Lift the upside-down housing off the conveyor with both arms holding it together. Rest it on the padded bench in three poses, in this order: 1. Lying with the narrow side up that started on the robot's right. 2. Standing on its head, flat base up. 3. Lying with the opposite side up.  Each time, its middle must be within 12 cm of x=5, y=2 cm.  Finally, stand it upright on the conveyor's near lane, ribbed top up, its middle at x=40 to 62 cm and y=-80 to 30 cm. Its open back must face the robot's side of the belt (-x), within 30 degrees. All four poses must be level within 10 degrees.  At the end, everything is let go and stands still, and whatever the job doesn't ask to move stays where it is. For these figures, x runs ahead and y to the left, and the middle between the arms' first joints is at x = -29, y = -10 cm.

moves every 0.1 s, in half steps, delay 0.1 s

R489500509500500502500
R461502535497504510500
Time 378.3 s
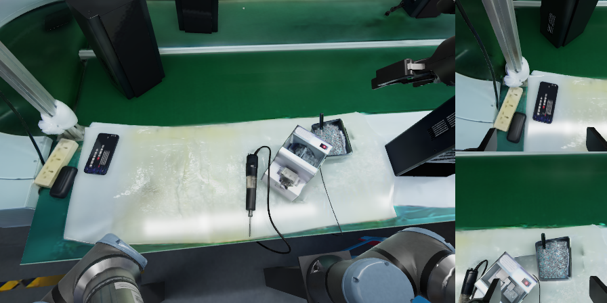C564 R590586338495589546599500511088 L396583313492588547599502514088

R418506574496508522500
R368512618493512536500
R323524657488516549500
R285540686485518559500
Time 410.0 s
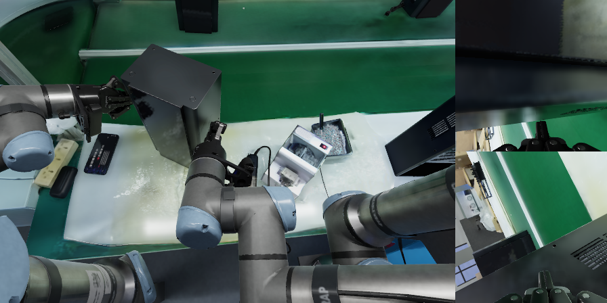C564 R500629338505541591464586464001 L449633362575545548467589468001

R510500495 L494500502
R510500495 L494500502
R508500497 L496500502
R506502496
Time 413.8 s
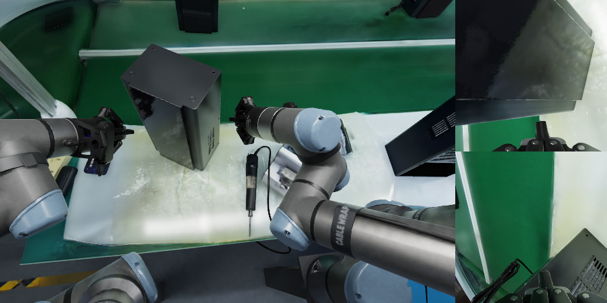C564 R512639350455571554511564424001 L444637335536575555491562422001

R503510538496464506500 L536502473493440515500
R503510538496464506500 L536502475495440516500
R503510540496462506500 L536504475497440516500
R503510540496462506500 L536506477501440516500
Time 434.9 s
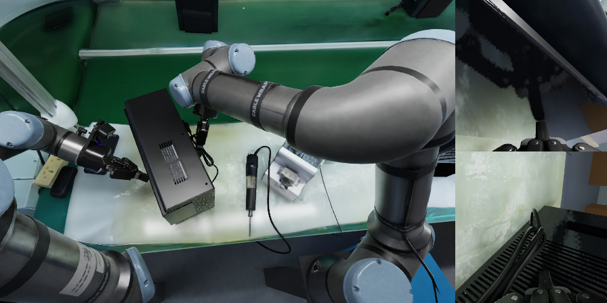C564 R487661329485557419511420441001 L453659309588539474516424438001

R488492495 L504496506
R488494497 L504496506
R488494497 L504496506
R488494497 L504496506
R488494495 L504496506
R490494495 L504498506
R490494495 L504498506
R490494495 L504498506
R490494495 L504498506
R488492495502500504500 L504494506504500500500
R488488495504500504500 L502492506506500502500
R486482495510500507500 L500486506510500505500
R485478493513502509500 L498480504514500505500
R483470491519502512500 L496474502519502510500
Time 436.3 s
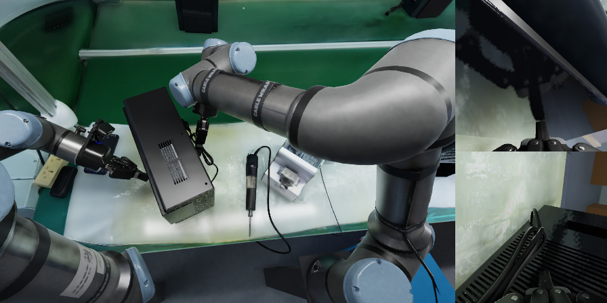C564 R487660329484559421512422439001 L453658309588541475517425436001

R481462490523504514500 L494468502525502510500
R479456490527504514500 L492464501529502512500
R477454490529504516500 L492462501531502512500
R477452490531504516500 L490460503533504515500
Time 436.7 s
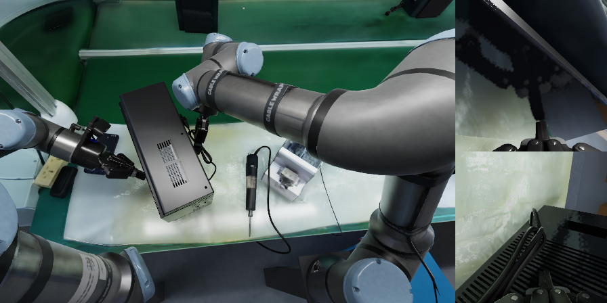C564 R485656329480566427515429431001 L452654309585548479519433428001

R477452490533504519500 L490460503535504515500
R475452490535504519500 L488460503535504515500
R475450490537504519500 L488460503537504515500
R473450490539504519500 L486462503539504515500
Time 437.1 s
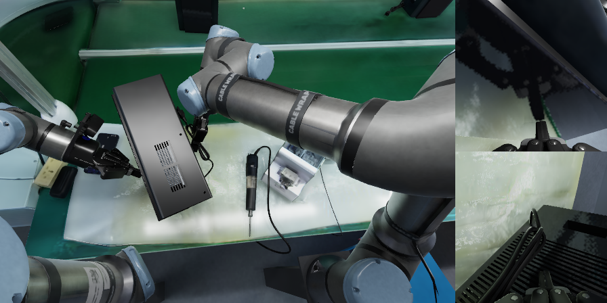C564 R484651329474574438518440422001 L450650309582556485522445419001

R473450492539504519500 L486462505541504517500
R473450492542504521500 L484462505543504517500
R471450492544506522500 L483464507545504518500
R469452492548506524500 L481466509551506520500
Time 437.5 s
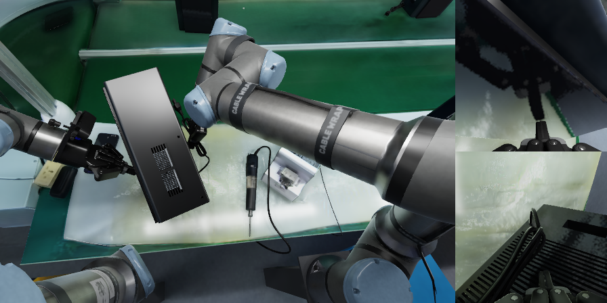C564 R482645328467581452520456412001 L448645309577563493524462411001

R469452492552506524500 L479466510553506520500
R466456493554506526500 L477470512557506520500
R466460493556506526500 L477474514558506523500
R466466495558506527500 L475482514561506521500
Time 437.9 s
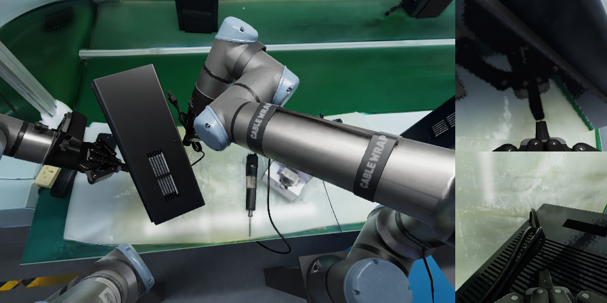C564 R479641328459587471520478405001 L445642310571570506524484404001

R466472495560508527500 L475490516563506521500
R466480495560508527500 L475498516563506521500
R466488495560508525500 L475504518563506521500
R468496496560506525500 L475512518563506521500
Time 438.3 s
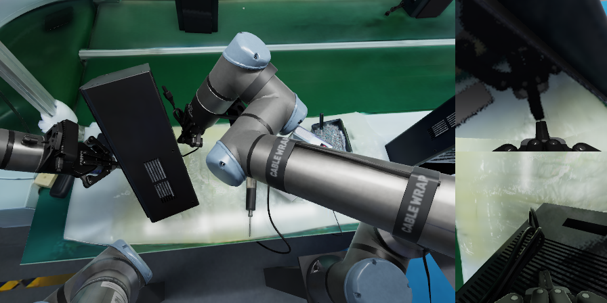C564 R476639329450586495518505402001 L441641311565573523521511403000

R468502494560506525500 L474516520563508521500
R470508494558506523500 L474522520561508519500
R470512494556506522500 L477526518559506519500
R476510494543504517500 L483522515545504514500
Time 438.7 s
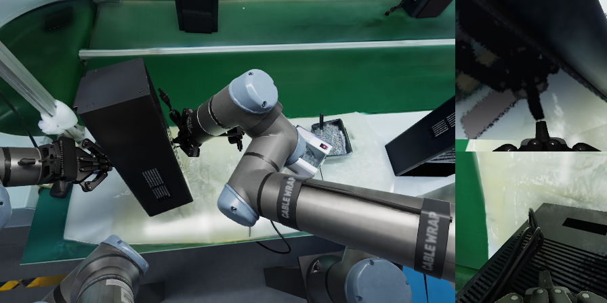C564 R473640329443580518514531406001 L437644313559571539516537409000

R476512494539504515500 L485522513541504511500
R478518494533502513500 L487522513535504509500
R480520494531502510500 L489520511531504508500
R480520494529502510500 L491520511532504506500
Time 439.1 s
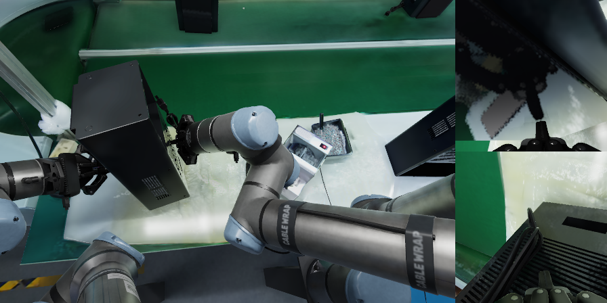C564 R471642330439573531510545411001 L435646314557567548513551415000

R480520494527500510500 L491520511530504506500
R483516493521500508500 L493516510524502504500
R485516493515500507500 L497516508518502503500
R487516491510498505500 L500516506510500501500
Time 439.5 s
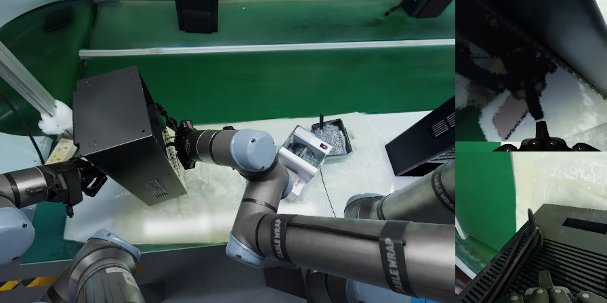C564 R470644330437567540507556418001 L434649316555562556509562422000

R489514491506498502500 L502512504506500500500
R491512491 L504512502
R491512489 L506512502
R495510492 L504508502
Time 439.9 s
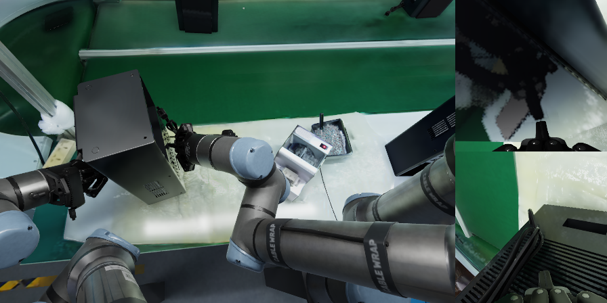C564 R470646330437565542506558419001 L433651316554562557509563423000

R496508494 L502506502
R498506496498498500500 L500502502
R500506496 L498500502
R502504498 L496500502
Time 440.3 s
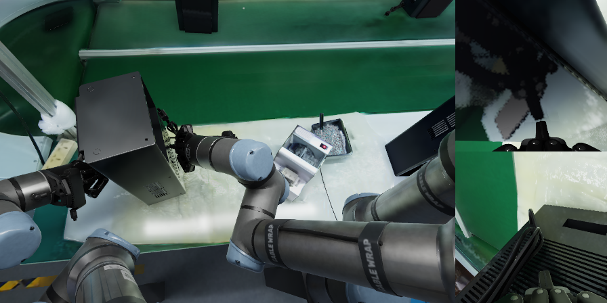C564 R470647330437565542507559419001 L433652316555561557509564423000

R504504500500500500500
R504504500 L496500500
R506504500 L494498500
R508506501 L494498500
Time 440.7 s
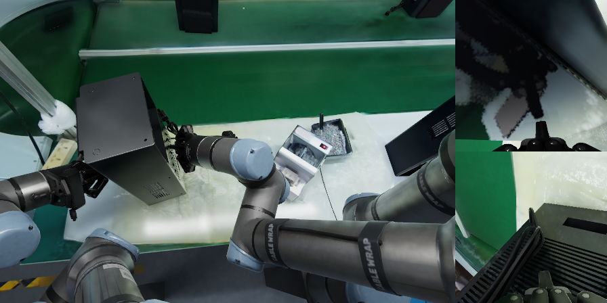C564 R470648330437566542507558419001 L433652316555561557509564423001

R508506501 L494498500
R508504501 L492498499
R508504501498500498500 L492500497
R508504499 L494500498
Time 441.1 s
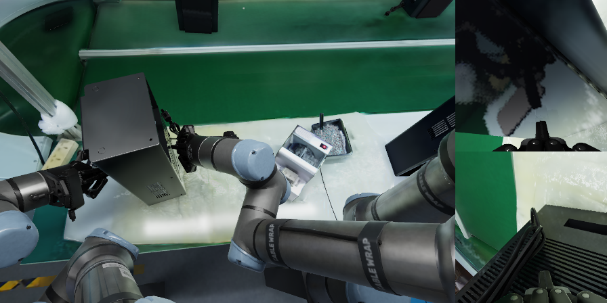C564 R471648330437565542507558419001 L433652316555561557509564423001

R508504499 L492500497
R508502499 L492498499
R508500501 L492498499
R508500501 L492498499
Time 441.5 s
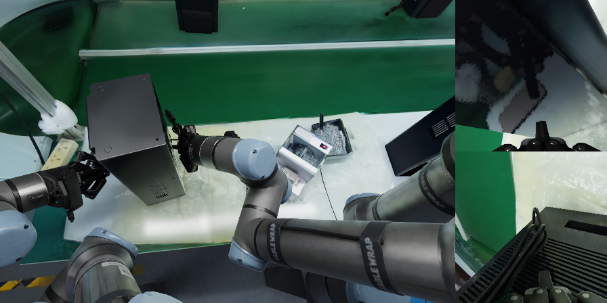C564 R472648330438566542507558419001 L432652315555561557509564423001

R508500501 L492498499
R506502500 L494498500
R504502498 L494498500
L496498500
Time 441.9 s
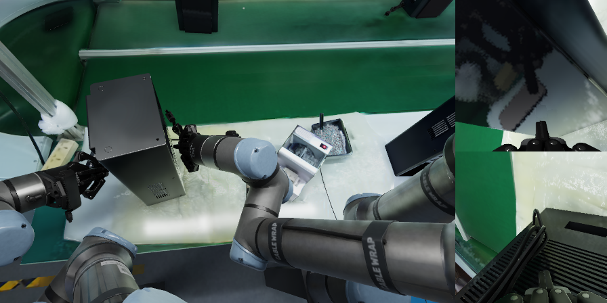C564 R472648331438566542507558419001 L431652315555561557509564423001

hold
hold
hold
hold
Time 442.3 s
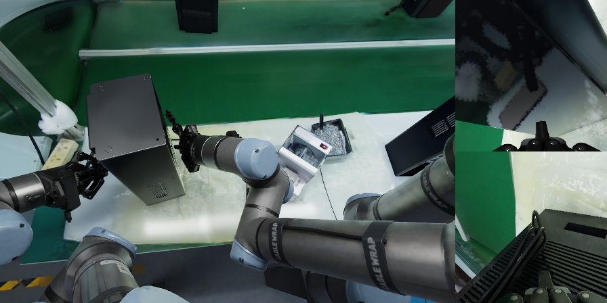C564 R473649330438566542507558419001 L431652315555561557509564423001

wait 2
R502502504498498500500 L504502500498498502500
R503504508496496500500 L506502500494496502500
R507504511494494500500 L506504502494494502500
R507506515492494497500 L508506501492494499500
R507506515492494497500 L508506501492494499500
R505506510492496497500 L508504501494496500500
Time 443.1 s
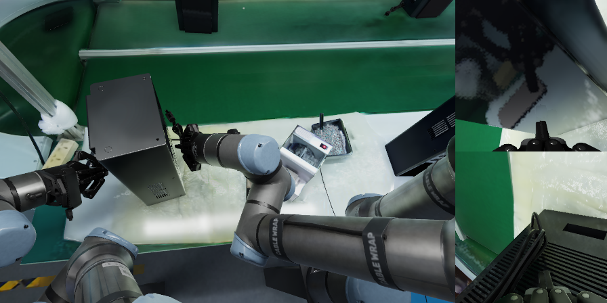C564 R473649331437568538509556417001 L431652315553563557511561422001

R505506508484496495500 L506504498486498495500
R504506506475498492500 L504502498479498492500
R504504504463498489500 L502500496467500487500
R504502504453498486500 L498498496459500487500
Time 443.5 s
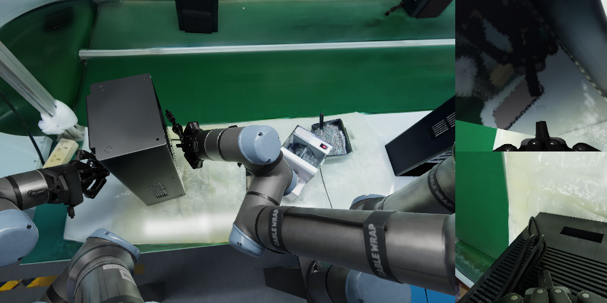C564 R474650332438572532512549414001 L432652315554565553513556418001

R504502502445498486500 L498498496455500484500
R506502502443500484500 L498498494451500484500
R504502502441500483500 L500500494449500482500
R504502500441500483500 L500498494449500482500
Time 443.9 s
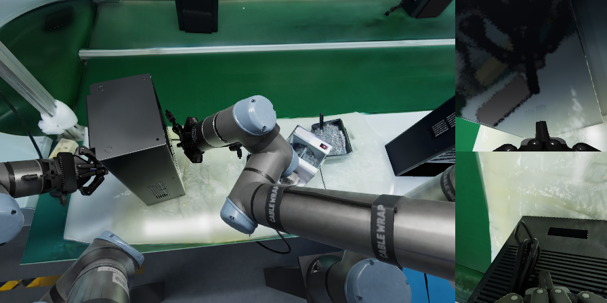C564 R474651332442580517515531406001 L431652315558570542516541410001

R504502500439500483500 L500498496449500482500
R504502500439500483500 L502498496449500482500
R502502500439500483500 L502498496449500482500
R502502500439502483500 L504498496449500482500
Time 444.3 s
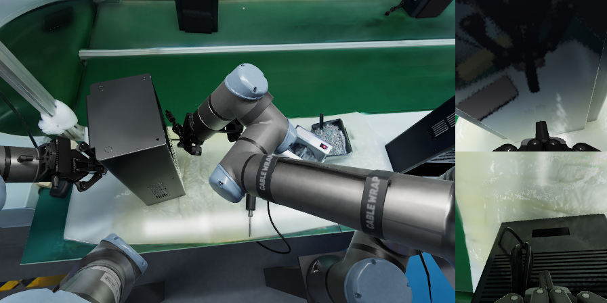C564 R475651332449586493517502401001 L431652314564572525519517403001

R500502498439502483500 L504498496449500482500
R498502498439502483500 L504496496449500482500
R498502498439502483500 L506496498449500482500
R498502498439502483500 L506496498449500482500
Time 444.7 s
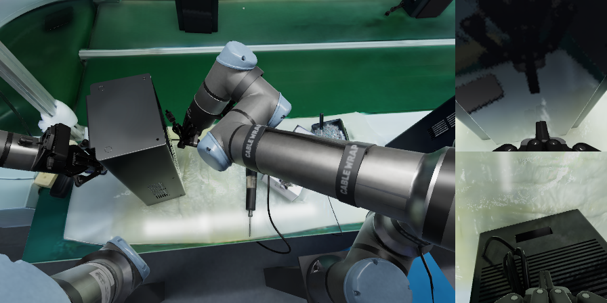C564 R475652331455585471516476404001 L432652314570571510519495402001

R496502498439502483500 L508496499449500480500
R496502498439502483500 L508496499447500480500
R496502496443502486500 L508496499451500482500
R496502496445502486500 L508496501453500482500
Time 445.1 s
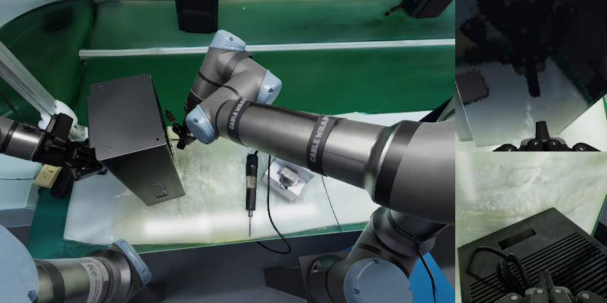C564 R474652331460578451512452413001 L432651313575565495518472406001

R496502498455502488500 L506496500461500487500
R496500498463502489500 L506496500467500489500
R498500500475502492500 L504498500477500492500
R498500502484500495500 L504498500486500495500
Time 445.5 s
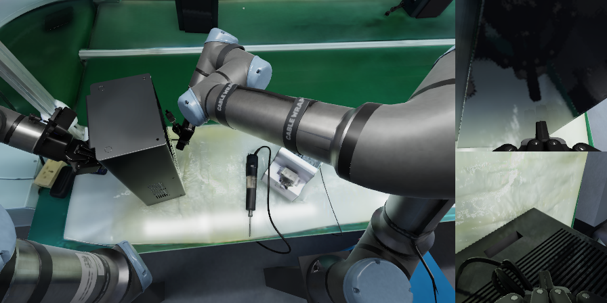C564 R474652330464569438509436424001 L433651314579560485516457411001

R500500502490500497500 L502500500492500497500
hold
hold
hold
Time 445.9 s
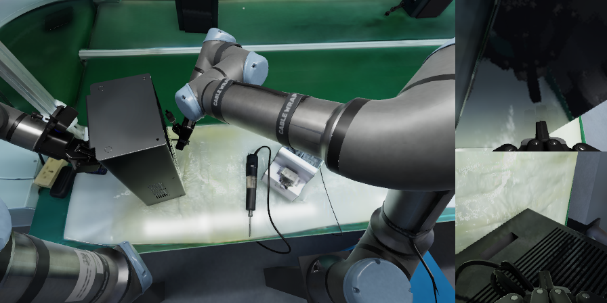C564 R474652330465567435508433426001 L433650314580558483516454413001

hold
hold
hold
hold
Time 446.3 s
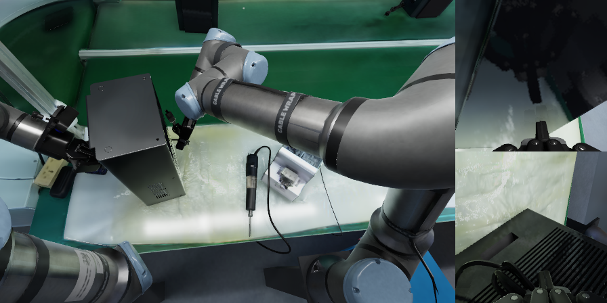C564 R474652330464567435508433426001 L433651314580558483516454413001

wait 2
R496502500 L506500500
R492502499 L510500503
R488502497 L514502505
R486502497 L514500505
R484500495 L514500505
R486498495 L512500503
R486496495 L512500503
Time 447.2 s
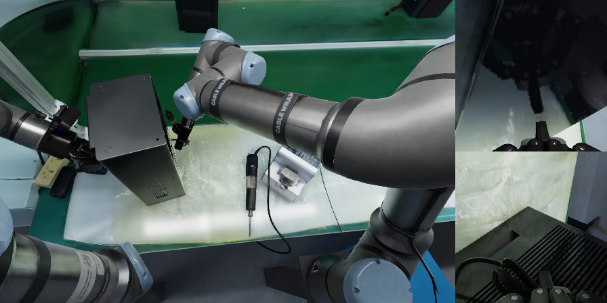C564 R472652330464567435508433426001 L435651314580558483516454413001

R486496495500500502500 L510500503
R488494495 L508498503500500498500
R490492495 L506496500
R490490495500498504500 L506496500
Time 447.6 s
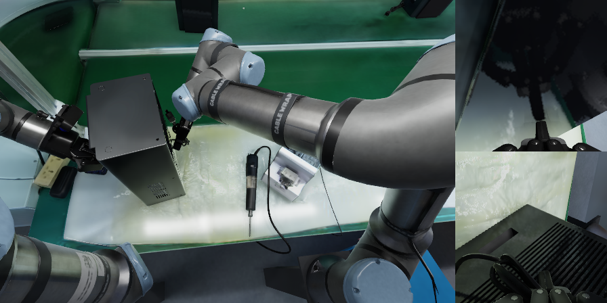C564 R471652330464567435508433426001 L436651314579558483516454413000

R490490495 L506496500
R490486495 L506490500
R490480495 L506486502
R490476495 L506482502
R490472495 L506478502
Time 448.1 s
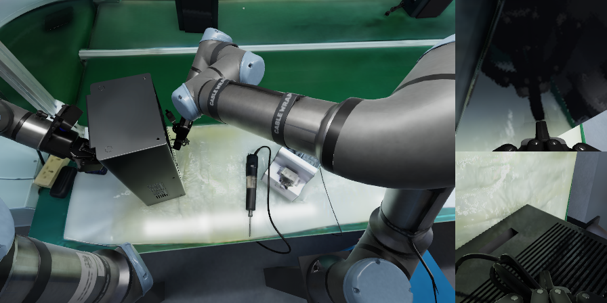C564 R471652330465567435509433426001 L436650314580558483515454413000

R490474495 L506482502
R490478495 L506486502
R490482495 L506490502
R490486495 L506492502
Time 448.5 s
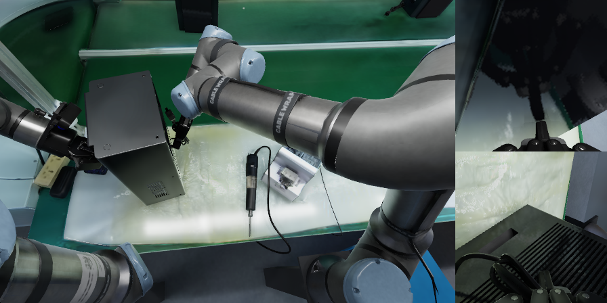C564 R471650330465567435509433426001 L436648314579558483515454413000

R490488495 L506494502
R490488495 L506496502
R490488495 L506496500
R490490495 L506496500
R490490495 L506496500
R490490495 L506496500
R490490495 L506496500
R490490495 L506498500
R490490495 L506498502
R490490495 L506498502
R490486497504502504500 L506494504502500498500
R490484497508502505500 L506492504506500500500
R490476501513504507500 L505486508514502501500
R490472501521504510500 L505480514520502504500
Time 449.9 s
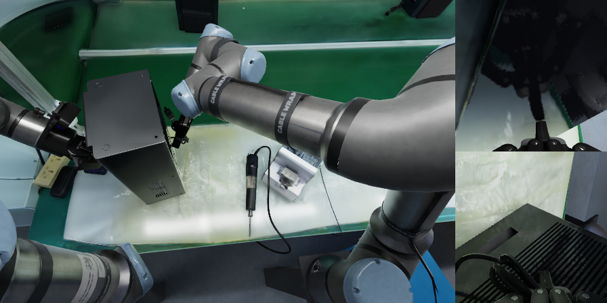C564 R471649330463568436509434425001 L436647314579559484515455412000

R492466503531506512500 L504476520531506508500
R492460505539508515500 L504472524539508511500
R491456507547512518500 L504470528547510512500
R493454510553512518500 L504468530553512512500
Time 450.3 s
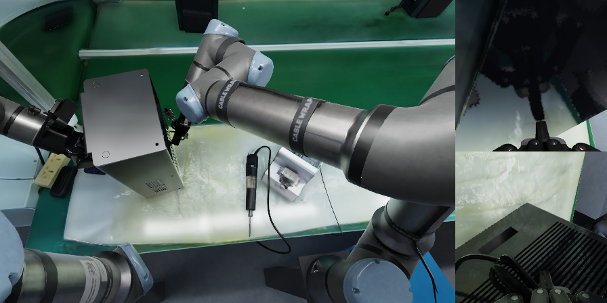C564 R471645331459574447509445417001 L435645317576564490514468406000

R493456511557514518500 L504470532557512512500
R493456511559514519500 L503474534559512513500
R493462510561514519500 L503480534561512513500
R495468510561514517500 L505484537561512513500
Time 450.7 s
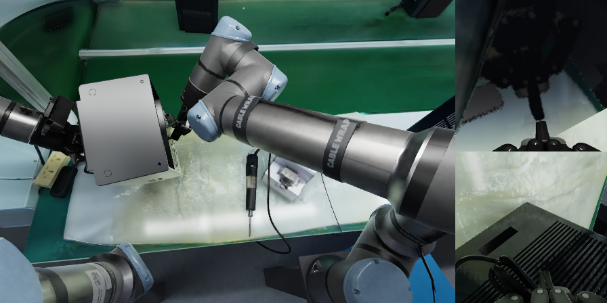C564 R471641333451581468507467406001 L435642320572570502510492401000

R495476510561514517500 L505492537561512511500
R497480510561512515500 L507498535561512511500
R497488508561512515500 L507504535562512509500
R498494506561512513500 L507510533562514507500
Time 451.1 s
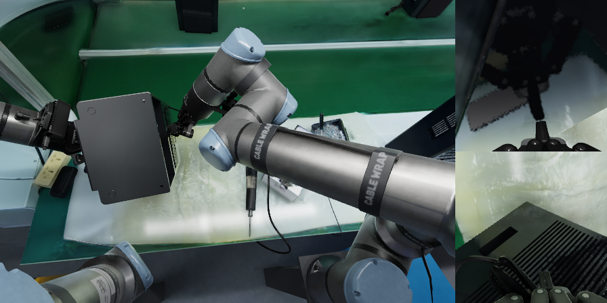C564 R471640335445583493502493400001 L434641324568571516504518402000

R500502504561512513500 L509518533562514507500
R500508504559514511500 L510524531562514507500
R500514502557512510500 L510530529558512504500
R500518500555512510500 L510532527556510504500
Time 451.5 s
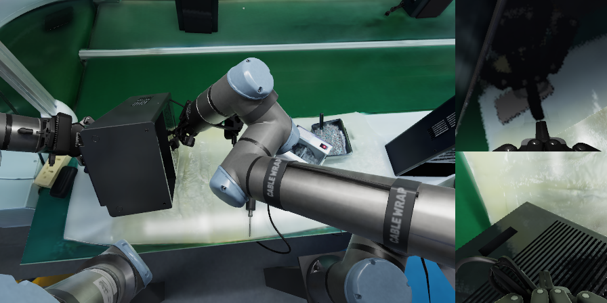C564 R472641337443580517496518402001 L434644328567568530497542409000

R500522498552510508500 L510534525552510502500
R498524498548510508500 L510536523550510502500
R498528496546510506500 L510538521546510502500
R498530496544508505500 L511538519544510501500
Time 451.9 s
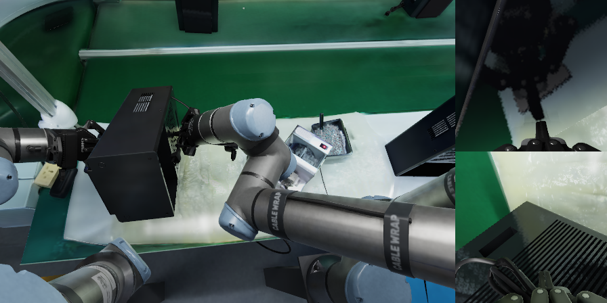C564 R473644338442573536491539408001 L435648331567561541493561421000

R498532496542508505500 L511540517542508499500
R496534494540508503500 L511540515540508499500
R496534494538506503500 L511542515538508499500
R496536494536506503500 L509540513536508499500
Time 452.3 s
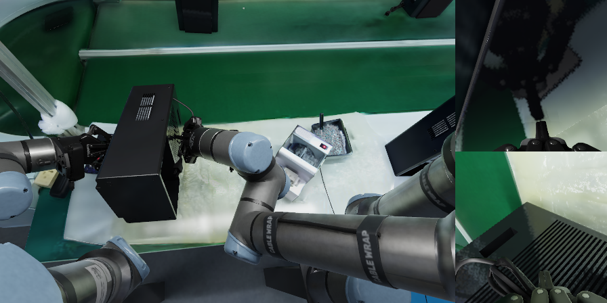C564 R474649338443565551487554417001 L435653333569554549489574433000

R495526492528504502500 L509532511528506498500
R495526492526504502500 L509530509526506498500
R493526491524504502500 L509528509524504498500
R492524493522504502500 L508526507522504498500
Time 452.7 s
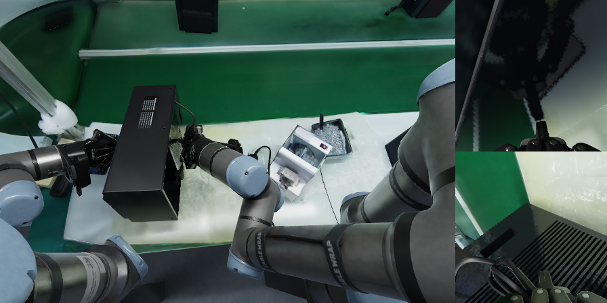C564 R474653338445558560485564425001 L436657335570548553487581443000

R490524493520502502500 L508526507520504498500
R490524493520502502500 L508526505520504498500
R491520491516502501500 L508522505516504497500
R490518493512500501500 L508522503510504497500
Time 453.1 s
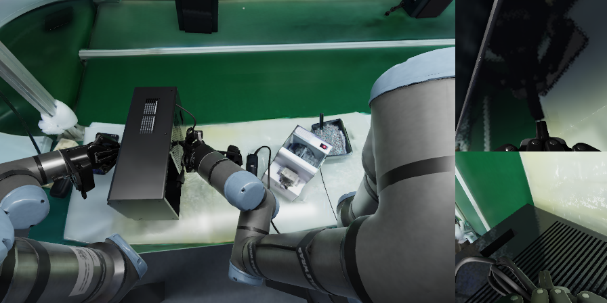C564 R475656338446552566483570431001 L436660336571543556486586451000

R489518493508500501500 L508520501506502496500
R489514493 L508516499
R489512493 L508516499
R489510493 L508514499
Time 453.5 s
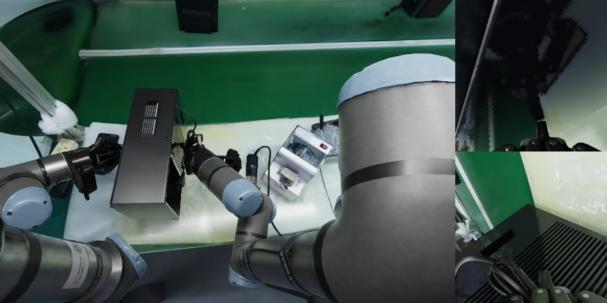C564 R475658338447550568483573433001 L436662336571541557486588454000

R492508493 L504512498
R494508496 L502508500
R498506496 L500504500500500500500
R500504498 L498502502
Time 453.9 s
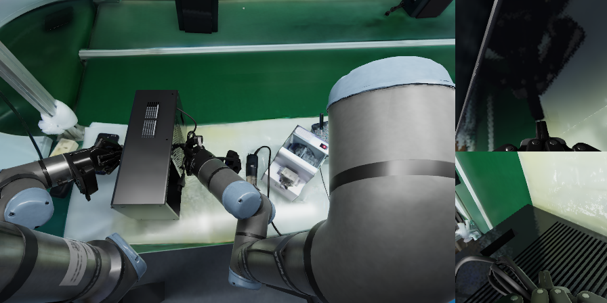C564 R475660338447550568483573434001 L436664336572541557486588454000

R502502498500500500500 L496500502
R504502498 L496500502
R506502500 L494500502
R508502501 L492502501
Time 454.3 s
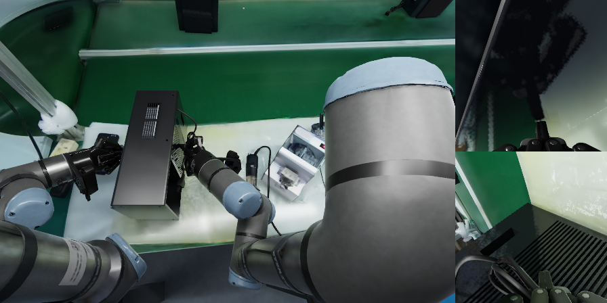C564 R475660338446550568483573434001 L436664336572541557486588454001

R508504499 L492502501
R510504499 L492502499
R510504499 L492502499
R508502499 L492502499
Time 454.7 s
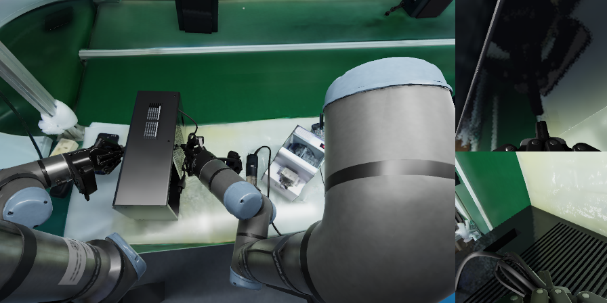C564 R475660337447550568483573434001 L435664336572541557486588454001

R508502499 L492502499
R508502499 L492500501
R508502499 L490500501
R510500501 L490500501
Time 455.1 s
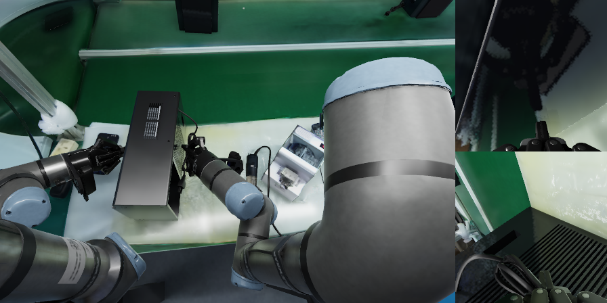C564 R476660337447550568483573434001 L434664336572541557486588454001

R508500501 L490500501
R508500501 L492500499
R504500500 L496500500
L496500500
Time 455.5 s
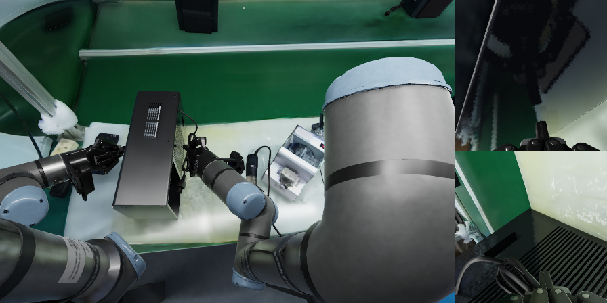C564 R477661337447550568483573434001 L433664336572541557486588454001

hold
hold
R504502502494498498500 L498502500496496502500
R504504506490496497500 L498506500492492501500
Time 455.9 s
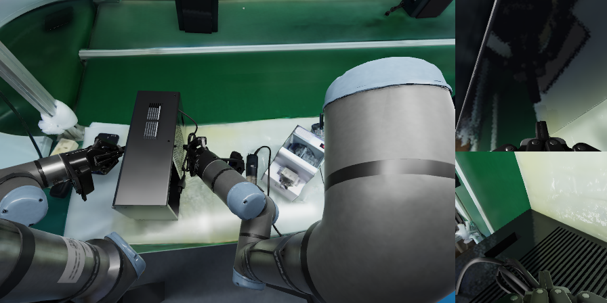C564 R477661337447550568483573434001 L433664336572541557486588454001

R505508508486494499500 L498508500488490501500
R503506508488494499500 L500508498490492501500
R502504506480496500500 L500504496480492502500
R502504504470498500500 L500502496472494504500
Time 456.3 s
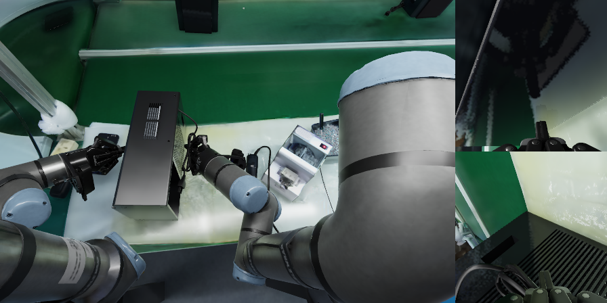C564 R478661338446554564485569429001 L432665336569544557488585449001

R502504502458500499500 L500502494459492507500
R502504502448500498500 L498500494449492508500
R504504500442502497500 L496500494443492510500
R504502500438502497500 L496498494439492509500
